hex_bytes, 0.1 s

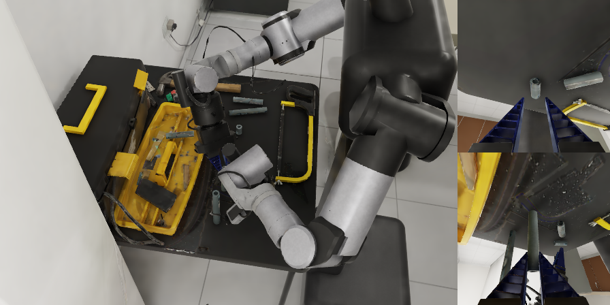R -4 970 708, 21 88 -44, 90 0 44, 19. L 141 1035 613, 32 94 13, -39 0 92, 38. Camera 1080, 1 78 63, 100 -1 0

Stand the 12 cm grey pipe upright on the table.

8047F98188177E3826F06800800800800800800A15
